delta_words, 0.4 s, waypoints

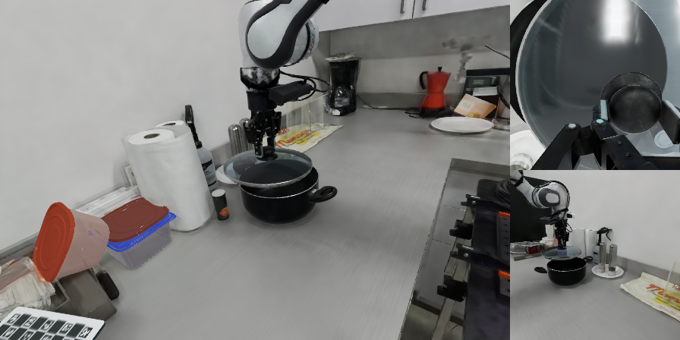R -2 263 650, -3 100 -2, -62 -4 -78, 48. Camera 473, -5 44 90, 99 12 0

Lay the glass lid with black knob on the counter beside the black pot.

R right 5 up 19 away 3 tipaway 1 cw 1 tipright 2 close 40
